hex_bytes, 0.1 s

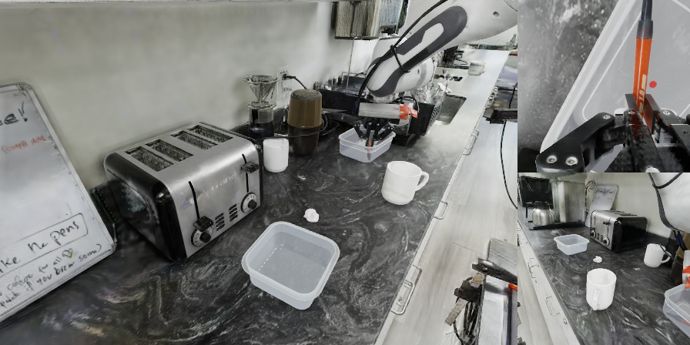R 377 430 875, 1 100 4, -95 0 30, 13. Camera 447, -1 52 86, 100 3 0

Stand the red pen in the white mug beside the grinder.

8058057FF800800800FFF
